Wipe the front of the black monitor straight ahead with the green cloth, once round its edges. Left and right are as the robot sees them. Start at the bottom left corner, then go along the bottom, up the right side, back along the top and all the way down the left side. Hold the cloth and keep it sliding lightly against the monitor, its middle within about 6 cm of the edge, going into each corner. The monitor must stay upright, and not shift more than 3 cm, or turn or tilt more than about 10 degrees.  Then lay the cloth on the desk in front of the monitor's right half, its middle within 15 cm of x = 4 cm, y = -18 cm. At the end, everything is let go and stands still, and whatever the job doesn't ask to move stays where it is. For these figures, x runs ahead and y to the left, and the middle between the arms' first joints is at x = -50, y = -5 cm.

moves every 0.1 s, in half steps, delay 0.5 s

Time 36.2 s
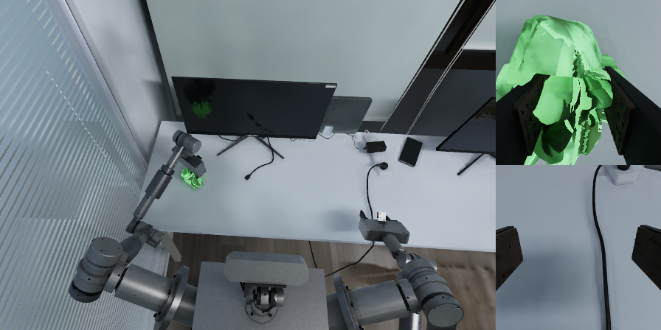C557 R628781378507561579600500491078e613757230 L441798434506600507575500434034e401759354

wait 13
L500480500
L500462502
L496440515513488504490
L496418529523474507490
L491422562536460509490
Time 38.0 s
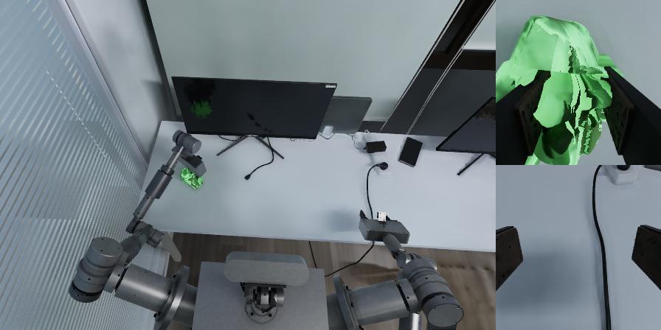C557 R628781378507561579600500491078e613757230 L441798434507600507575500434033e401759354

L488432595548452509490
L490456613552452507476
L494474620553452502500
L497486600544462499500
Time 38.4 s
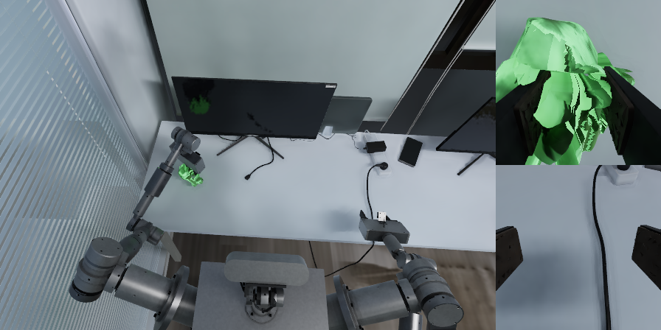C557 R628781378507561579600500491078e613757230 L440789436504599512580504440033e401758356

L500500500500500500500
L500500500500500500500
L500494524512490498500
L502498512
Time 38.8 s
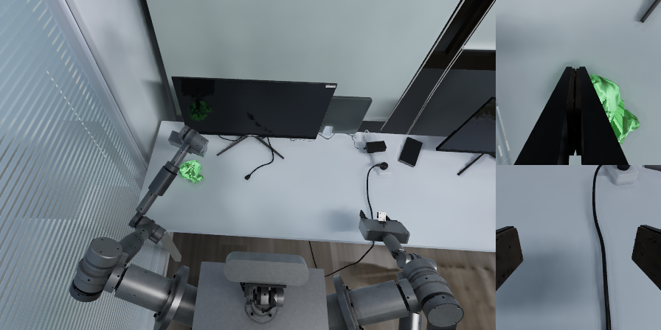C557 R628781378507561579600500491078e613757230 L437777456488589544594524477000e404756358

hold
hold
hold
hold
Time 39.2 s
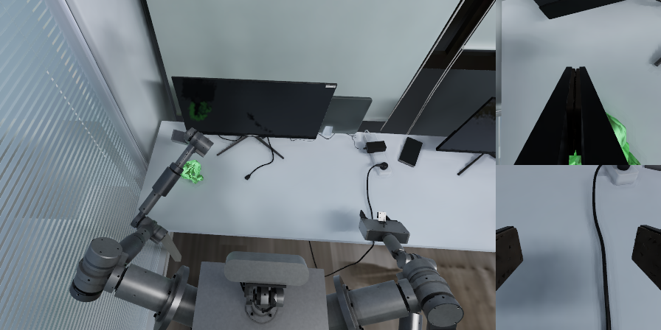C557 R628781378507561579600500491078e613757230 L436776463483584552596525490000e405757358

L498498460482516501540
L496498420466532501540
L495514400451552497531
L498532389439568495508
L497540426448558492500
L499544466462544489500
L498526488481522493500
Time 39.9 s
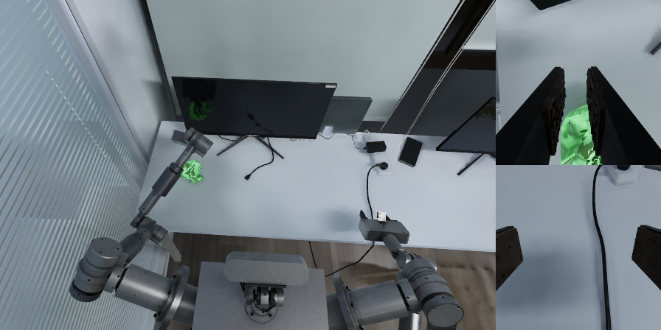C557 R628781378507561579600500491078e613757230 L437777458487588546595525480026e404756358

L500504498
hold
hold
hold
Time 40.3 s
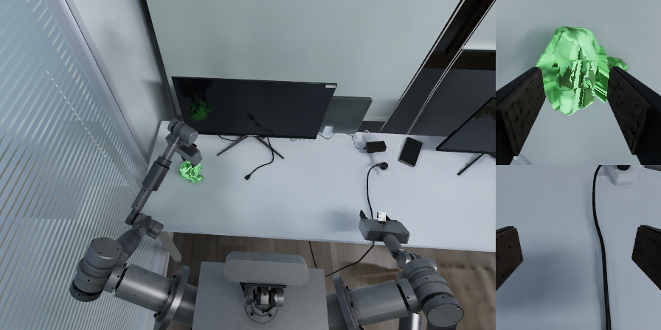C557 R628781378507561579600500491078e613757230 L437784440504599512576505436045e400754360

L496508503502496500500
L493518507500492500500
L495528505500494500500
L499530504
L500530502
L500524502
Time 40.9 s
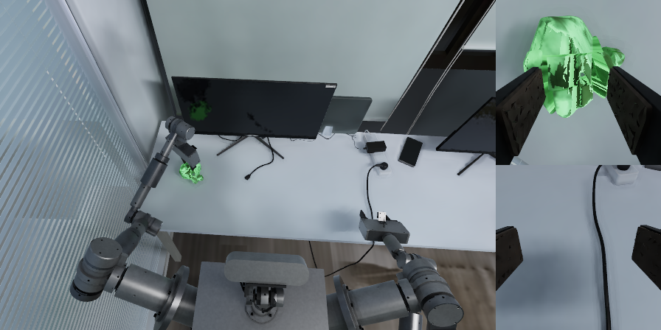C557 R628781378507561579600500491078e613757230 L436786439507600506573500431045e400753361

L502522500
L504522497
L506522497
L504520497
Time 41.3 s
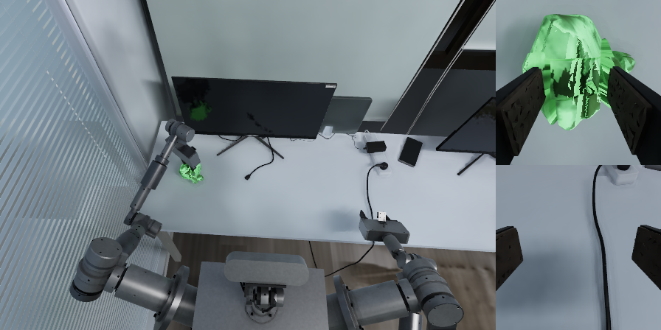C557 R628781378507561579600500491078e613757230 L435791441507600507575500434045e399755360

L500514500498498500474
L496510503498498500474
L498506502500500500463
L502512498498502500463
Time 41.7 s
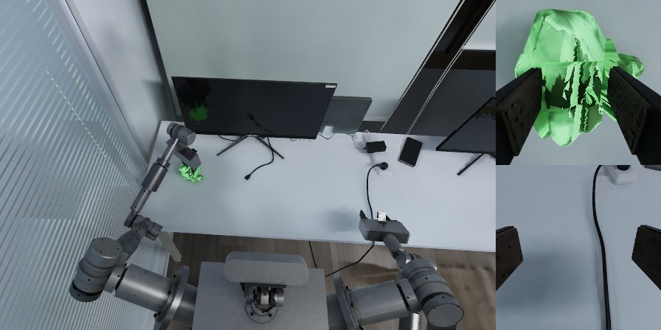C557 R628781378507561579600500491078e613757230 L436795441506599508576501434045e399756358

L498502500498500500463
hold
hold
L500504498
